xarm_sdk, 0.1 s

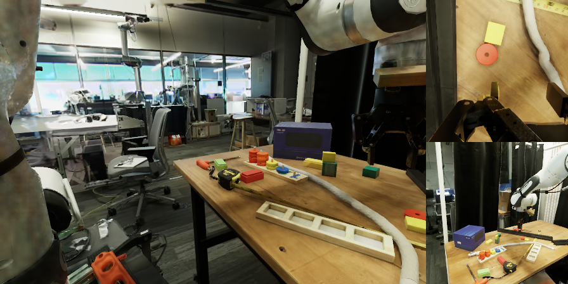R 588 -222 104, 0 -2 -100, -44 90 -2, 56. Camera 63 -302 246, 62 75 -22, 76 -65 -3
arm.set_servo_cartesian([587.5, -222.4, 104.3, -178.8, -0.3, -154.0])
arm.set_gripper_position(572)

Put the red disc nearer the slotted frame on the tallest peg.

arm.set_servo_cartesian([597.5, -253.1, 89.1, -179.9, -0.2, -159.0])
arm.set_gripper_position(575)
